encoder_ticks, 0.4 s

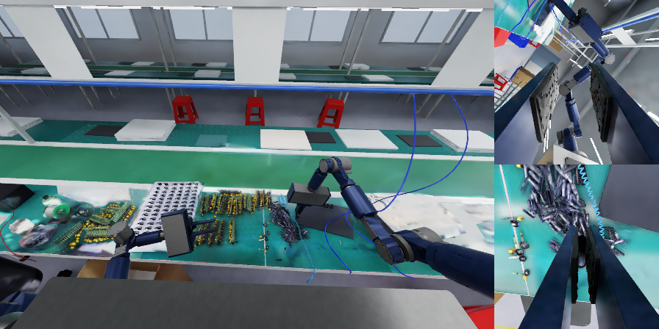R joints -51 83 73 -63 21 96 15, 575 -235 134, 4 10 -99, -3 -99 -11, 5. L joints -95 -107 61 -83 -75 104 -32, 435 135 235, 21 -97 9, 63 20 75, 26. Torso joints 618. Base. Camera 111 0 829, 75 2 -66, 3 -100 1
1465,2997,2882,1329,2287,3135,2213,5,971,831,2744,1099,1192,3233,1689,26,618,0,0,2048

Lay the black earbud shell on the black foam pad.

1474,2956,2888,1432,2263,3027,2127,2,971,848,2736,1055,1205,3240,1654,25,618,0,0,2048
